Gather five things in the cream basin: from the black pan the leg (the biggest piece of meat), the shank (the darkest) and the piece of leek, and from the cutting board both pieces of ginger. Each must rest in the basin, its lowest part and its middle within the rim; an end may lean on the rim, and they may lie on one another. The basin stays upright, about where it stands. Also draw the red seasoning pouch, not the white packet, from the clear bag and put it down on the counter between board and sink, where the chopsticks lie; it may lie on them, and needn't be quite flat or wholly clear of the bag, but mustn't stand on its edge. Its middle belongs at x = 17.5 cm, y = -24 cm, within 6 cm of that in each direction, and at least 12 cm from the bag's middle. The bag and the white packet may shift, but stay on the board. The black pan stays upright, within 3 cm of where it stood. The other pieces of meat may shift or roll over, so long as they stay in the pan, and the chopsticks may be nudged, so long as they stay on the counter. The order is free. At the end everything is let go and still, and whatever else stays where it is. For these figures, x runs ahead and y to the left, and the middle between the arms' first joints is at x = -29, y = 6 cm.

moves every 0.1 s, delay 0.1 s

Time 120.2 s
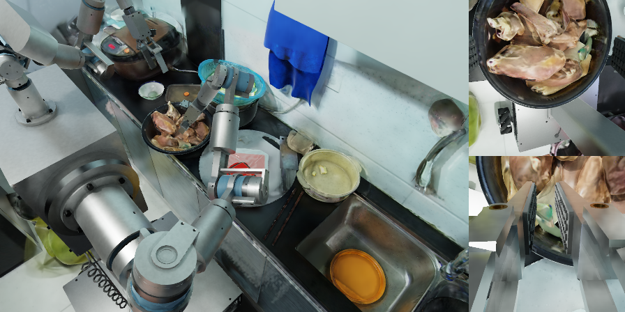C551 R455710456460587529548493588014e495665361 L434680501532593482561465429092e369661503

hold
R500500500500500500506
hold
hold
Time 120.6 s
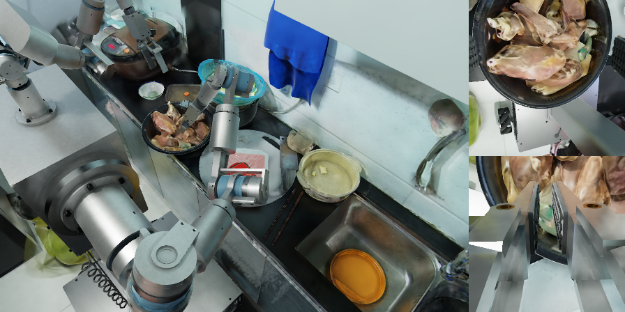C551 R455710456460587529548493588009e495665361 L434680501532593482561465429092e369661503

R500500500500500500506
hold
hold
R500500500500500500506
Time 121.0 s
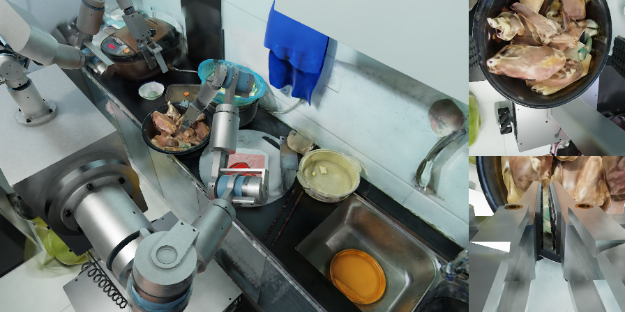C551 R455710456460587529548493588004e495665361 L434680501532593482561465429092e369661503

hold
hold
R500500500500500500506
hold
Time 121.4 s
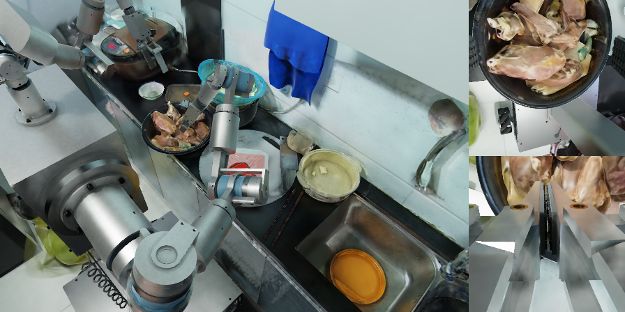C551 R455710456460587529548493588001e495665361 L434680501532593482561465429092e369661503

hold
R500500500500500500506
hold
R505497498500502500540 L501499500500500500490
R510494496500504500540 L501499500500500500490
R511493495501504501531 L500499500500500500492
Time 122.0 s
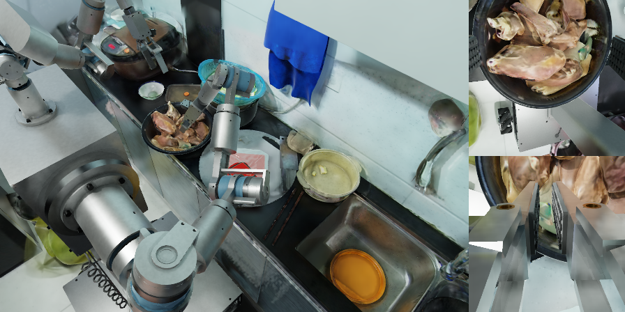C551 R457709456460587530550493587019e496666361 L434680501532593482561465429087e369661504

R509494496501504501512 Le491496505
R510494496500504500500 L500500499500500500489e489495505
R511493495500504500500 L500500500500500500489
R511493495501505501500 L501499500500500500492
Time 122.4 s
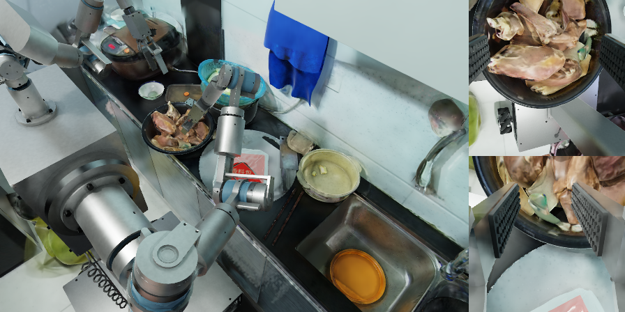C551 R461705454462586533555493583040e498668359 L434680500532593482561465429076e367660505

R511494495501505501500
R511494495500504500500
R511493495500504500500
R512492495501505501500 Le493496503
